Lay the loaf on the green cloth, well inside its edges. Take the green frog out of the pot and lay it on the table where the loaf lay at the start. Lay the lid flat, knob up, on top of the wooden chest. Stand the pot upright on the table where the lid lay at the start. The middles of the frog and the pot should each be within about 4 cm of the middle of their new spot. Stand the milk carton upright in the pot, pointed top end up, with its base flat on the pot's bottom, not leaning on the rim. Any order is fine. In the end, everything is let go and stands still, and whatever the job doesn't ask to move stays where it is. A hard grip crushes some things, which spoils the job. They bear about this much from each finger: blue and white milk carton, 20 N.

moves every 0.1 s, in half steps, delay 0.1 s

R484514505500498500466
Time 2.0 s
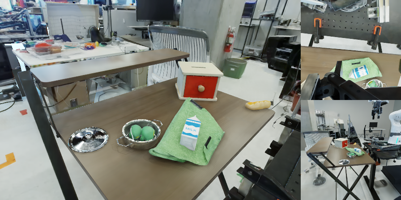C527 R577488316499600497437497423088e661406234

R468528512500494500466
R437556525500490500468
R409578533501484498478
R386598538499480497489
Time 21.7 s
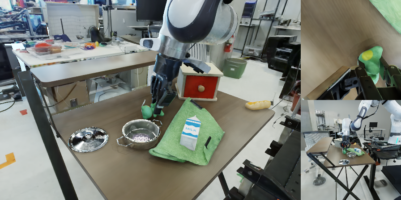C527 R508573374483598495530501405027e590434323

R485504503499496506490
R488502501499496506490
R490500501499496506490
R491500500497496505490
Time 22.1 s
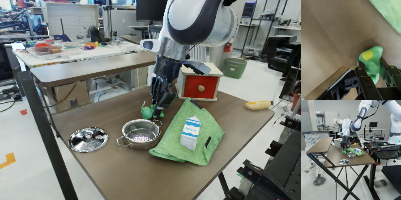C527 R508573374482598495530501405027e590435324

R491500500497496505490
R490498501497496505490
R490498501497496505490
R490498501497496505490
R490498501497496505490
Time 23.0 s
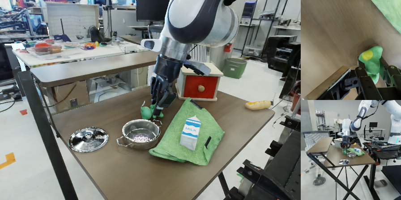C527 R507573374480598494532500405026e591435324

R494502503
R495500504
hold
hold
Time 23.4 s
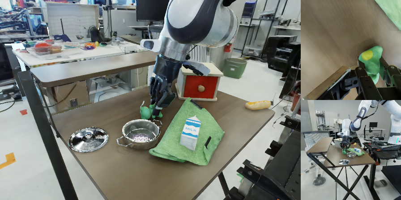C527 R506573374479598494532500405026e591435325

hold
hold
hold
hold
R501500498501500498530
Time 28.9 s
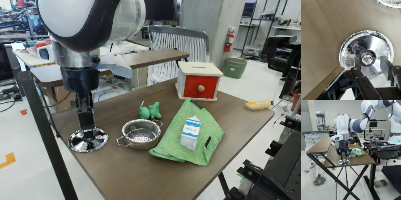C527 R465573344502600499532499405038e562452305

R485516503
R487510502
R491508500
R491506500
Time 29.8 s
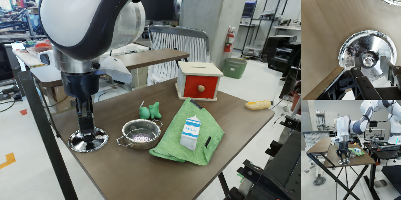C527 R464575344500600500533500405038e562453305

hold
R504500502
R505498503
R505498503
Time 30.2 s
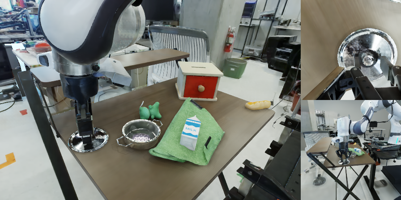C527 R464575344499600500533500406038e562454305

R504496502
R504496500
R503496499
R503496499
R503494499498502499462
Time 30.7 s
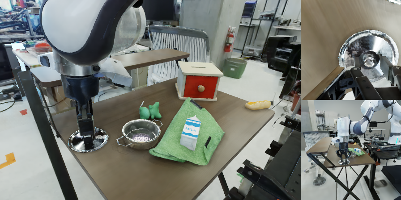C527 R464575344500600501533501405038e562454305

R503494499498502499462
R503494499498500499465
R503496499498500499475
R504498497498500499483
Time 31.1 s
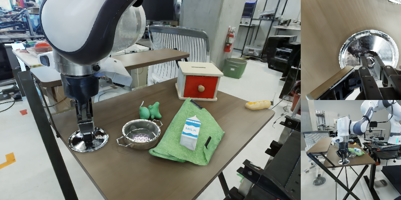C527 R464575344500600501532501405017e562453305

R504498497498500499483
R510476494498500499483
R516454491
R523424499
R529402509
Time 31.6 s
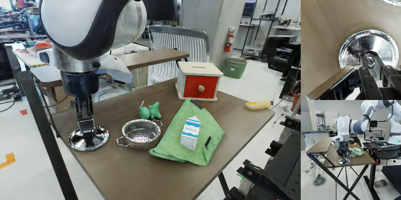C527 R464571344499600501533501405017e563449305

R556396539
R581400564
R606416585
R620430593494496499490
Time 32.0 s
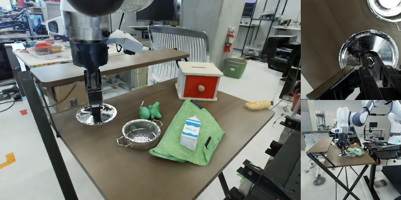C527 R473556354500600503530503405017e570438306

R627442594493494501490
R625446588493494501490
R621448586495494502490
R617448586495492502490
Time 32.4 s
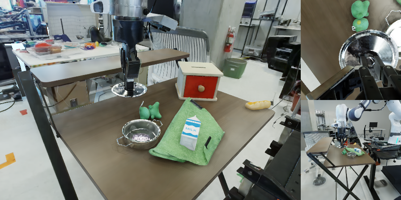C527 R493548372501600502529502404017e581429311

R616452588496492503490
R614454592496492503490
R614462596496492503490
R613466598495492502490
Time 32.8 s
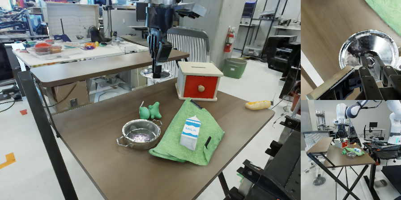C527 R512541388501600502529502404017e590423314

R611474601496494503490
R608480602496494503490
R605490605496492503490
R604494606495492504490
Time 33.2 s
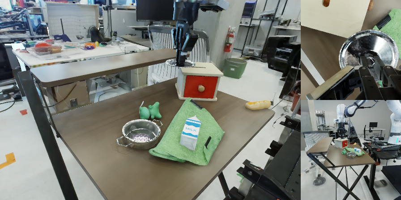C527 R532538404502600502529501404017e598422318

R584506605495492504490
R567516607497492505490
R539532592497492505490
R517548578497492505490
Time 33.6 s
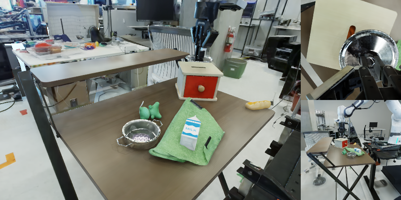C527 R549537418502600502529501404017e603423322

R497554555495492504490
R488552539495492504490
R481544526497494505490
R481534522497494505490
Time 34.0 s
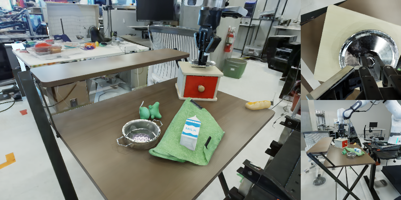C527 R552544421502600500530499404017e604427326

R479526523500494504490
R479520527502494505490
R480518524502494505490
R483516518502494505490
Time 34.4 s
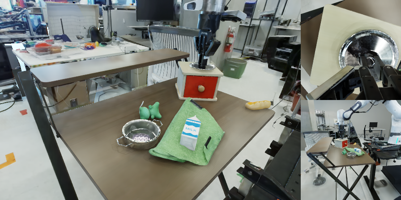C527 R552545421503600499530498404017e603429327

R483514518502494505490
R482514520502494505490
R482514520502494505490
R482514520502494505490
R482514520502494505490
R482514520502494505490
R483514518502494505490
R485510515502496505490
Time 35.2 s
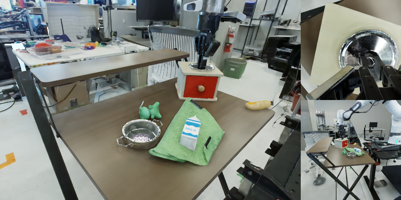C527 R551547421501600500531499405017e603430327

R489506512
R493500508
R496498503
hold
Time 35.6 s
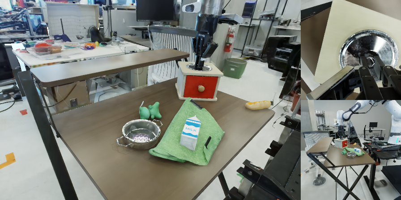C527 R550547423500600501532501405017e603431328

R500498496
R500498496
R500498496
R500498496
R500498496
R502498496
R502498496
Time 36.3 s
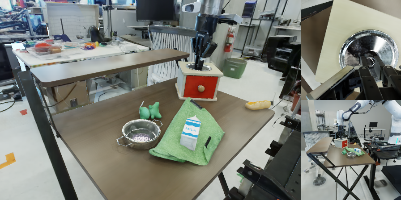C527 R550547423499600500532501405017e603431328

R502500496
R502498496498500499525
R502498496498500499525
R502498496498500499525
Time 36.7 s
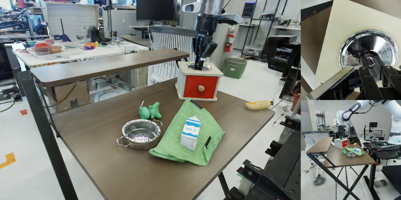C527 R550547423499600500532501405025e603431328

R502500496498500499517
R502500496498500499507
R502500496
hold
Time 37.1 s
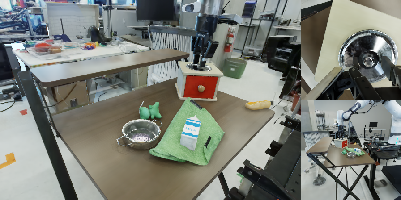C527 R550547423500600500532500405042e603431328

hold
R504476493
R507454488
R502438483500504500500
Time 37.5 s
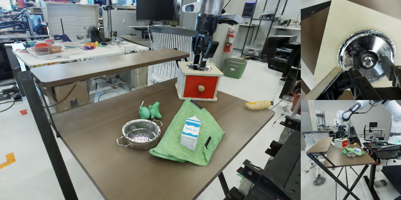C527 R550546423500600499532500405042e603430328

R498430478500508500500
R476448460501528498500
R455470444501546498500
R435498415501566498488
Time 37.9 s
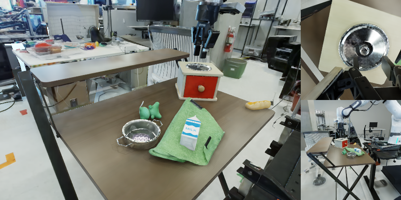C527 R547538421498600499524500403042e602427325

R425514395500578496488
R425524391503586495490
R428526393505588496500
R432528395506590497500
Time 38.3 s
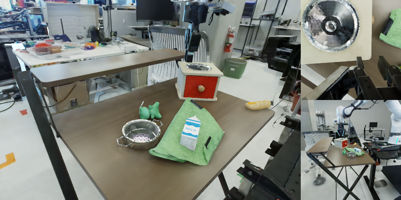C527 R532541405499600497486497401030e596424320

R435526397506592497500
R437524398506592497500
R436524399506592497500
R435524401508592498500
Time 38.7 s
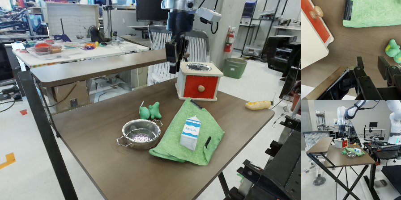C527 R519546388500600496445497417030e589423313

R434524400508592498500
R433524402507590499500
R432524404507590499500
R432528406507592499500
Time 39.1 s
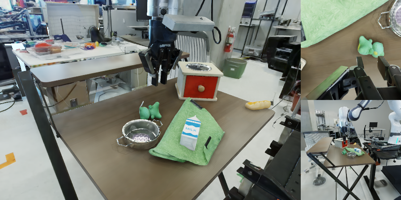C527 R506550371500600497414498448030e582423306

R431532410505592498500
R430542414506590497500
R428550418508586498500
R437558436508576498500
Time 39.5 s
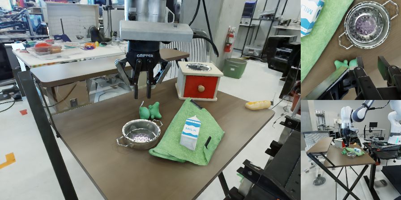C527 R495554354501600496401500490030e575425298

R443564451507566499500
R460562481507546499500
R475558505509530500500
R485540519509518500500
